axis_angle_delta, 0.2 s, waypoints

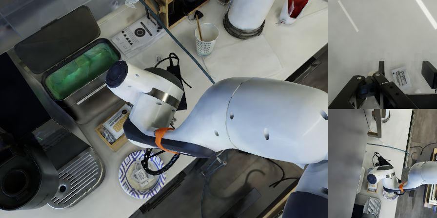R 565 22 37, -17 -35 -92, -88 48 -2, 58. Camera 335 209 837, 30 -20 -93, -59 -80 -2

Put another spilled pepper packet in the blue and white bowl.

position: 0.5 0.2 -1.9; rotation: 0.45 0.50 0.74 1.9; gripper: 5.8
